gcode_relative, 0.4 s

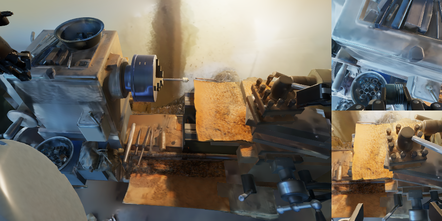R 383 -315 435, 50 -2 -87, -3 -100 0, 88. L 546 489 362, 33 10 -94, 29 -96 0, 25. Camera 89 -4 758, 63 5 -77, 6 -100 -2

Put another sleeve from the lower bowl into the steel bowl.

T2 G91 G1 X102.2 Y-34.3 Z18.3 A1.3 B-1.7 C-6.6 S0.0
